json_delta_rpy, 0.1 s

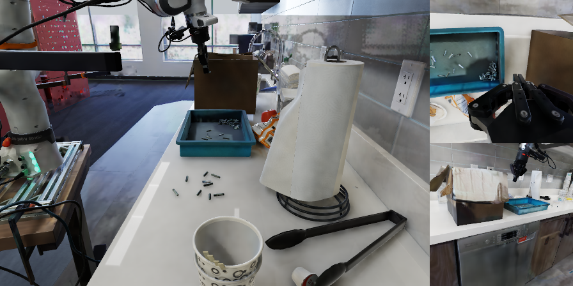R 630 132 227, 19 7 -98, 30 94 13, 5. Camera 383 -968 380, 23 89 -39, 97 -25 0

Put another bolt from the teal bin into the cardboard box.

{"arm": {"position": {"x": 7.5, "y": 16.7, "z": 11.4}, "rotation": {"roll": 0.5, "pitch": -1.2, "yaw": 0.2}, "grip": 0.00}}
